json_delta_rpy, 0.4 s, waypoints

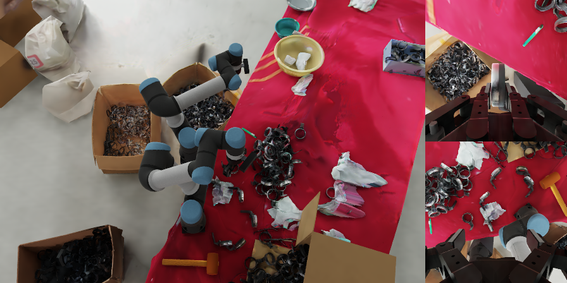R 226 -149 1321, 4 -2 -100, -66 -75 -1, 85. L 296 511 1077, 1 0 -100, 0 -100 0, 19. Camera 98 -733 2726, 2 46 -89, 100 -7 -1

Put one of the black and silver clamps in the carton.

{"right": {"position": {"x": 0.2, "y": 0.0, "z": 0.2}}, "left": {"position": {"x": 23.9, "y": 39.5, "z": -29.0}, "rotation": {"roll": -0.1, "pitch": 0.2, "yaw": 0.2}, "grip": 0.00}}
